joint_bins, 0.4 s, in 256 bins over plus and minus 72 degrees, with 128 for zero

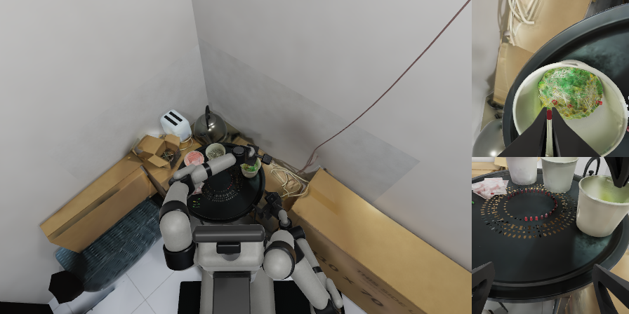R joints 59 51 22 -149 22 8 -27, 309 -122 89, 67 66 -34, 70 -71 1, 89. L joints -50 5 -65 -74 -25 31 -61, 517 -89 104, 16 -19 -97, -91 36 -22, 4. Camera -172 -37 1305, 51 3 -86, 1 -100 -2

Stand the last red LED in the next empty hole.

128 128 128 128 128 128 128 255 140 159 137 87 149 139 149 6
